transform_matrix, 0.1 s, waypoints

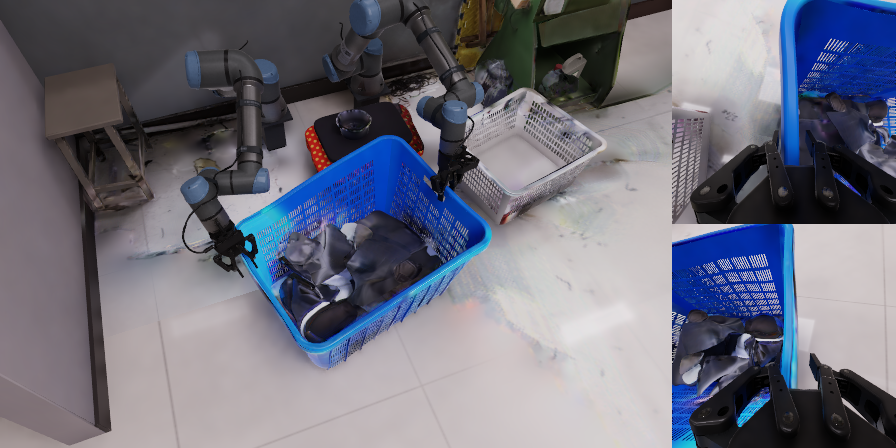R 827 -516 355, 50 24 -83, 22 -96 -14, 45. L 788 182 351, 34 -9 -94, 21 -96 17, 44. Camera 1612 -508 1650, -54 19 -82, 35 94 -1
right matrix: 0.836 0.224 0.501 0.827 0.114 -0.964 0.240 -0.516 0.537 -0.144 -0.832 0.355; gripper: 0.045
left matrix: 0.916 0.213 0.339 0.788 0.258 -0.961 -0.095 0.182 0.306 0.174 -0.936 0.351; gripper: 0.044

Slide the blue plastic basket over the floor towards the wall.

right matrix: 0.836 0.222 0.501 0.827 0.113 -0.964 0.239 -0.526 0.536 -0.143 -0.832 0.355
left matrix: 0.917 0.223 0.331 0.787 0.265 -0.960 -0.088 0.173 0.298 0.168 -0.940 0.352; gripper: 0.045
